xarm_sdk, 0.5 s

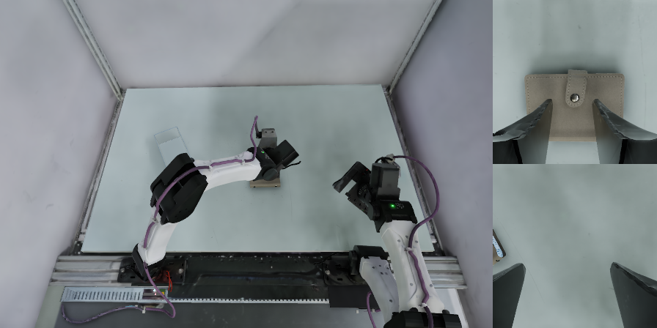R 218 -286 108, 68 2 -74, -45 -78 -44, 83. L 331 -34 44, 65 5 -76, 6 -100 -1, 38. Camera -173 0 944, 51 3 -86, 1 -100 -2
right.set_servo_cartesian([218.4, -286.2, 108.2, -149.2, -31.1, -47.3])
right.set_gripper_position(850)
left.set_servo_cartesian([331.3, -34.4, 44.0, -179.0, -40.9, 2.6])
left.set_gripper_position(386)

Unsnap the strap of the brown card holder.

left.set_servo_cartesian([335.0, -37.5, 60.1, -178.4, -42.9, 2.1])
left.set_gripper_position(385)
